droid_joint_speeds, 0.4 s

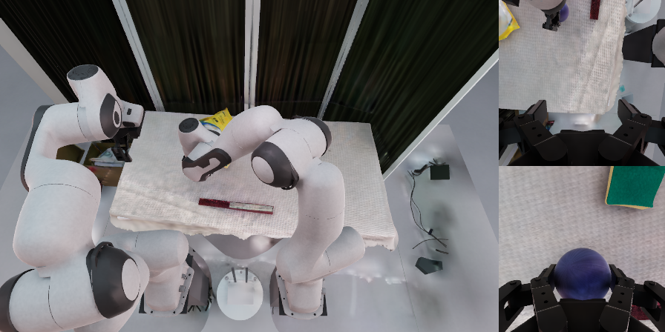R joints 19 27 26 -122 -19 145 28, 401 158 66, 0 0 -100, -25 -97 0, 58. L joints 6 -39 8 -145 5 106 56, 332 345 353, 0 -1 -100, -100 0 0, 85. Camera -187 -43 1165, 49 0 -87, 1 -100 1

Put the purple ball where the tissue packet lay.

[0.09, 0.14, -0.05, 0.12, -0.06, 0.01, 0.07, 0.78, 0.00, 0.00, 0.00, 0.00, 0.00, 0.00, 0.00, 0.00]
